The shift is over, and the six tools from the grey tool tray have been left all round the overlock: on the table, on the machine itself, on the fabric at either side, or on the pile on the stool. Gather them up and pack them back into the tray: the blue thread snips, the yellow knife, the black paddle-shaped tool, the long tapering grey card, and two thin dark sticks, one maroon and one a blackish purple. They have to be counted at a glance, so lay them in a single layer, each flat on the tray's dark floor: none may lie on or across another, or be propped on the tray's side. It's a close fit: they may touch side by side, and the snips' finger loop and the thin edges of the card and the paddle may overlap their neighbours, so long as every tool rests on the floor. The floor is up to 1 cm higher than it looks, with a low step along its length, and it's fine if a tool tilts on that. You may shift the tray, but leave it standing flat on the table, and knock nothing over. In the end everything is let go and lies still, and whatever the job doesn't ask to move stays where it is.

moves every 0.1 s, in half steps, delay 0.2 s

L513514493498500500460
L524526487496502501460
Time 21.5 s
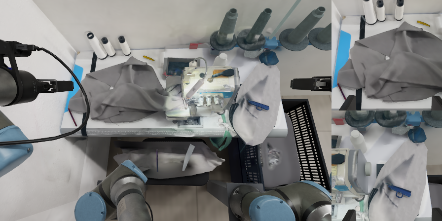C572 R594616305500588547600500499087 L412613307500588548600502498087

L547552473494504501460
L560566465492504502460
L578586454488506503467
L584590451487506505478
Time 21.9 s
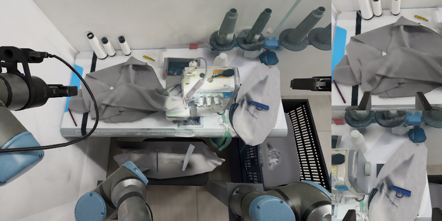C572 R594616305500588547600500499087 L417619304500589546600502496050

L589596450486506503492
L589596450488506503500
L589596450488506503500
L589596448488508503500
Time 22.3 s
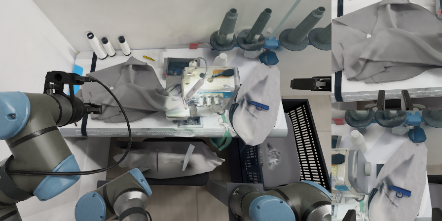C572 R594616305500588547600500499087 L432636296500592539600503492022

L589596448488506503500
L587596448488506503500
L589598450486506503500
L587598450486508503500
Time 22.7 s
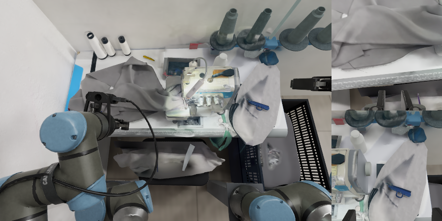C572 R594616305500588547600500499087 L448653286500595531599504488022

L589598450486508501500
L589598448488506501500
L589598448488506501500
L589598448488506503500
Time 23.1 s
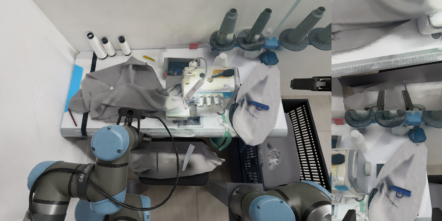C572 R594616305500588547600500499087 L467673276500597522598504482022

L587598450486508503500
L587598450486506501500
L587598448486508501500
L589598448488506501500
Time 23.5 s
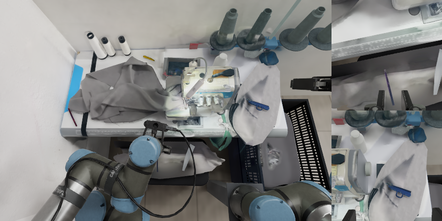C572 R594616305500588547600500499087 L482691267500599514597504478022

L589598448488508501500
L589600448488506501500
L584592451488506501500
L577582457488506501500
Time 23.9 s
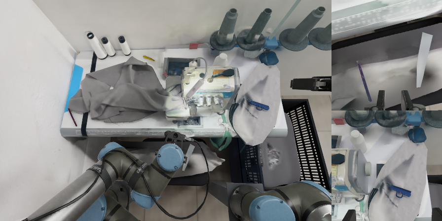C572 R594616305500588547600500499087 L498709258500600507596502473022

L558560467492504500500
L544548474494504499500
L524524489
L511510496
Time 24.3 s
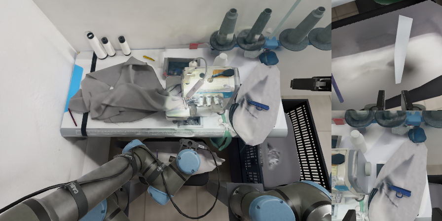C572 R594616305500588547600500499087 L509720252500600501596501471022

hold
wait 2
L502520500
L502542502
L500578500
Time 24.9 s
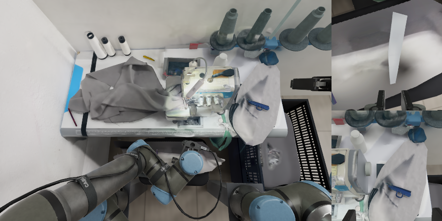C572 R594616305500588547600500499087 L511723251500600500595500470022

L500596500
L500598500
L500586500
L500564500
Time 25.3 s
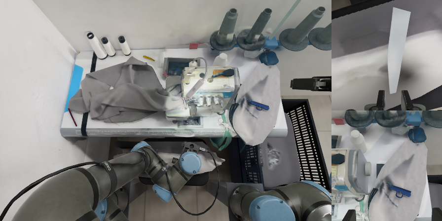C572 R594616305500588547600500499087 L511736251500600500595500470022

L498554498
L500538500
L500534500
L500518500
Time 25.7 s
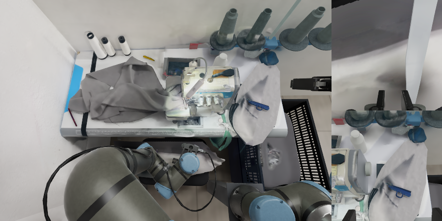C572 R594616305500588547600500499087 L511749251500600500595500470022

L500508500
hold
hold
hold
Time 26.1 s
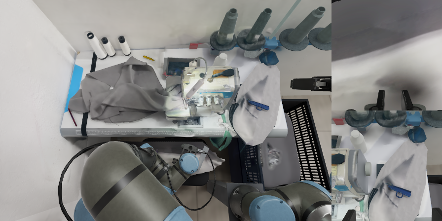C572 R594616305500588547600500499087 L511751251500600500595500470022

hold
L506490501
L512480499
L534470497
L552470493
